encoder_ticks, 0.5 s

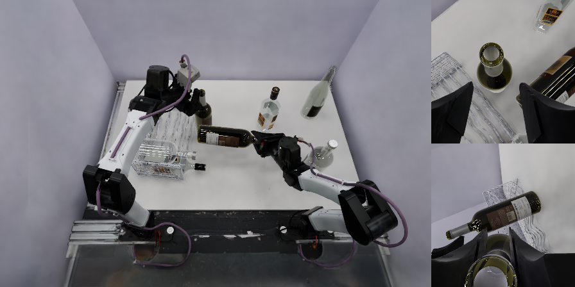R joints 26 74 24 32 5 101, 338 -118 150, 89 33 -32, -36 5 -93, 27. L joints -16 90 87 -28 28 15, 412 118 280, 60 -65 -47, -73 -68 1, 62. Camera -158 46 961, 49 -1 -87, -1 -100 0
2343,2886,2316,2409,2110,3202,27,1871,3071,3042,1725,2371,2217,62

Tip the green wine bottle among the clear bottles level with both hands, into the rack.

2365,3099,2240,2680,2150,3206,0,1870,3069,3042,1727,2370,2220,62
